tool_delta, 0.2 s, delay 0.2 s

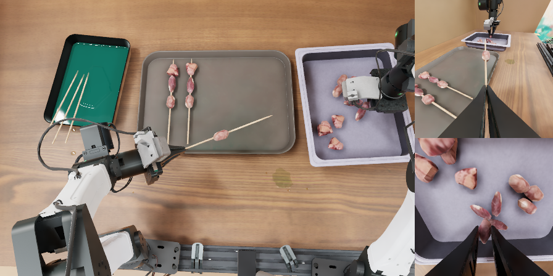R 378 823 343, -2 100 1, -1 -1 100, 21. L -96 778 215, 88 33 34, 36 0 -93, 3. Camera 880, -4 95 30, 100 4 0

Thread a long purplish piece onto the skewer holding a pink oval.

R602485446498498467489 L500500500500500500497
